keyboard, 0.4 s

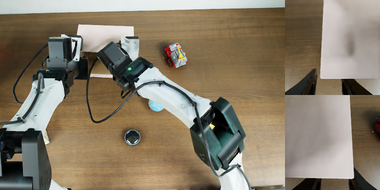R -26 768 415, 3 78 63, 100 -2 -2, 31. L -204 771 422, 3 78 62, 100 -1 -3, 31. Camera 895, 1 93 37, 100 -1 0

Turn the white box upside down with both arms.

R> d2 f5 w11 L> d3 f5 w12
